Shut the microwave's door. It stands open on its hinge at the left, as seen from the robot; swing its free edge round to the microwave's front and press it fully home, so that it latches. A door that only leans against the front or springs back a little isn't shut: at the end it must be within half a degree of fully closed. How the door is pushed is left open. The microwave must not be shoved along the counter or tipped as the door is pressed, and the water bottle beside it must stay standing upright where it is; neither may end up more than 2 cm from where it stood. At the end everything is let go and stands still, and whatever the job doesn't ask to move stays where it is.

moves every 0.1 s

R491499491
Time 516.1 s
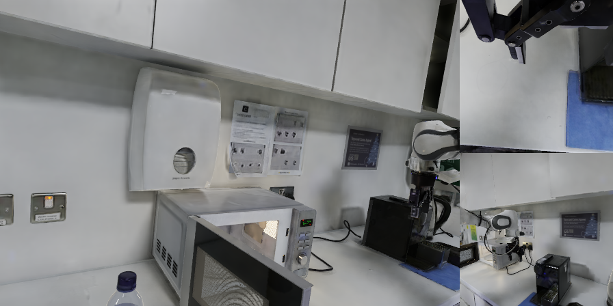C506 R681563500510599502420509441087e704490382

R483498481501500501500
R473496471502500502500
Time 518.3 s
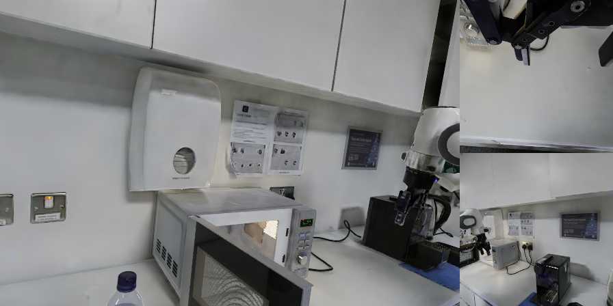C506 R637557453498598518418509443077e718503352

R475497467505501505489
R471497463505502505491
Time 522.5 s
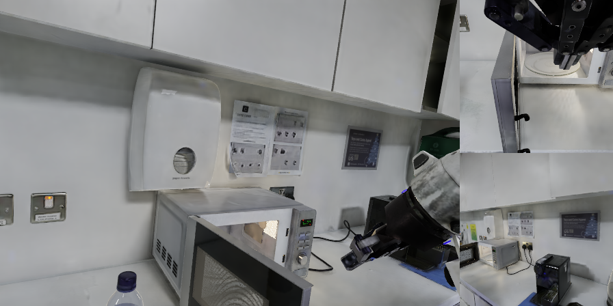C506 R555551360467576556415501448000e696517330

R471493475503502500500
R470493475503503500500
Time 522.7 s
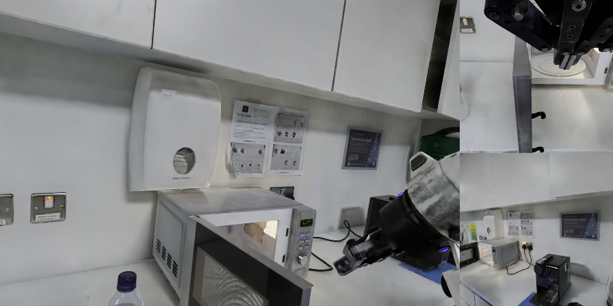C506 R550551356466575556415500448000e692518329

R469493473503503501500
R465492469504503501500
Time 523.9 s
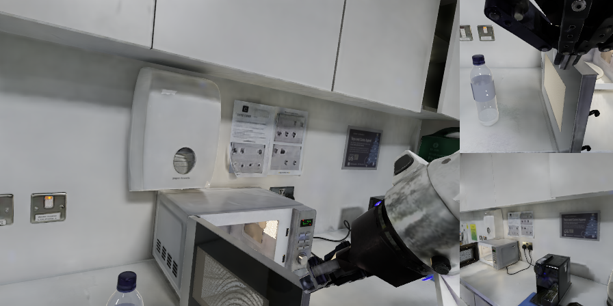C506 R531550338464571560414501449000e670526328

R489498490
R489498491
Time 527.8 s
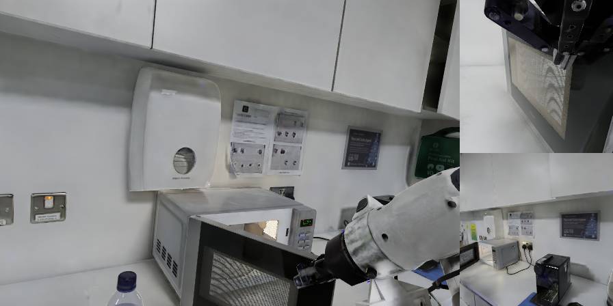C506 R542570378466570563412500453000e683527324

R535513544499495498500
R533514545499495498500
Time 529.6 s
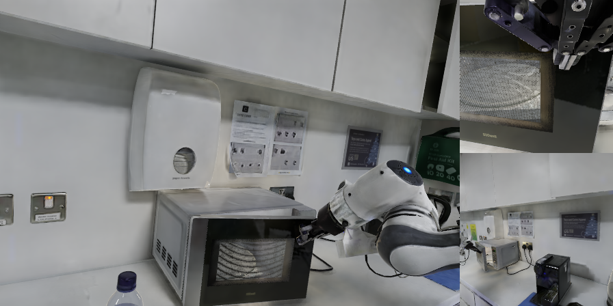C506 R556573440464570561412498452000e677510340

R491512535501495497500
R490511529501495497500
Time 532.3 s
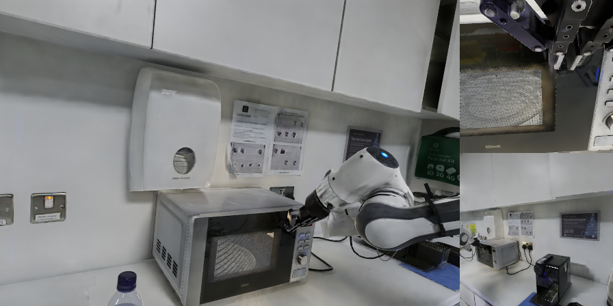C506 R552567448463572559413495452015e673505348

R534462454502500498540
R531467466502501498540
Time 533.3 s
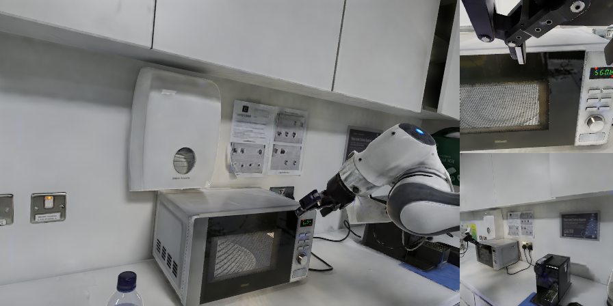C506 R560555438465571560412497452087e685509339

R507505498
R504502498
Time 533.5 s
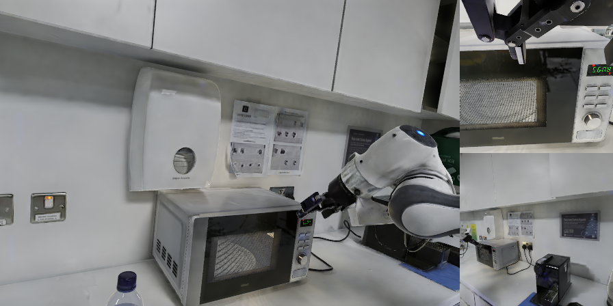C506 R561556437465572560412498452087e686509338

R502501499
hold
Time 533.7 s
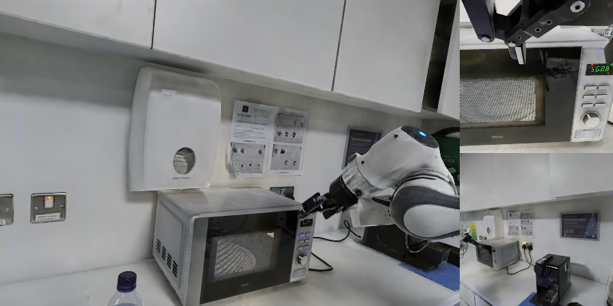C506 R561556437465571561412498452087e686510338

hold
hold
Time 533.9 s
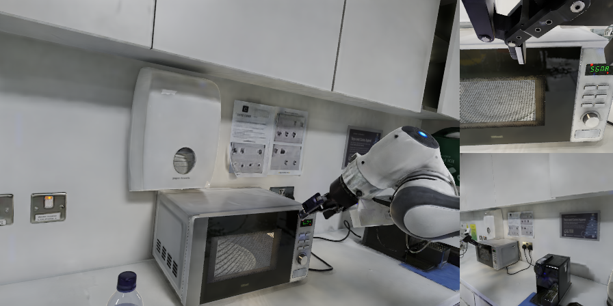C506 R562556437465571561412498452087e686510338

hold
hold
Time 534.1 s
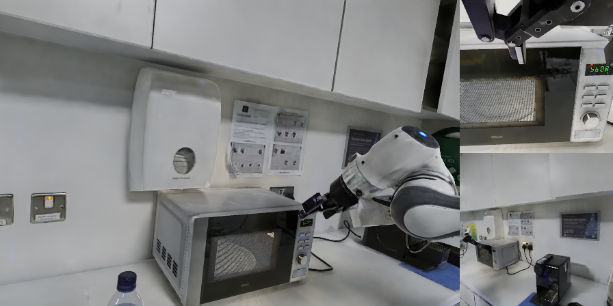C506 R562556437465571561412498452087e686510338

hold
hold
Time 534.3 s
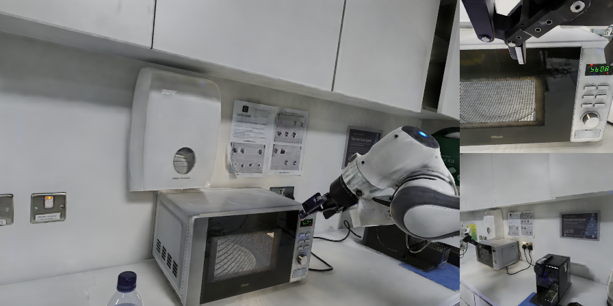C506 R562556437465571561412498452087e686510338

hold
hold
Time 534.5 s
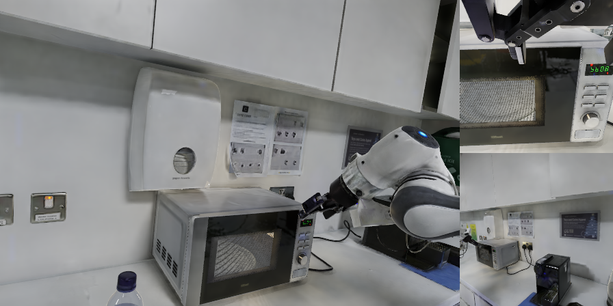C506 R562556437465571561412498452087e686510338

hold
hold
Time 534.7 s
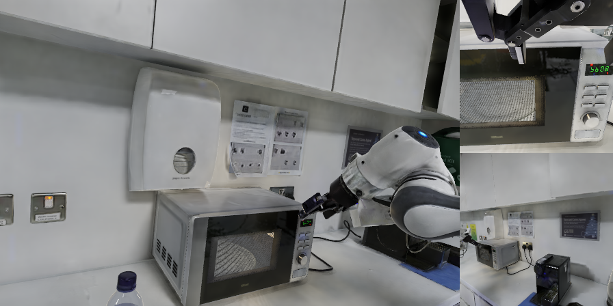C506 R562556437465571561412498452087e686510338

hold
hold
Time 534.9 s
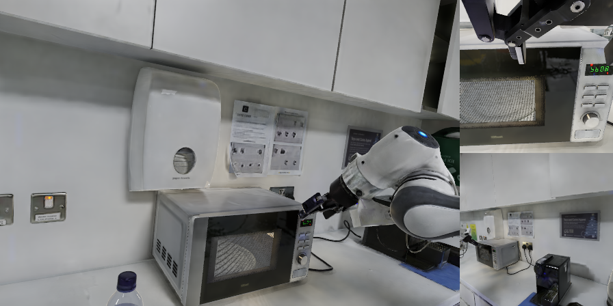C506 R562556437465571561412498452087e686510338

done
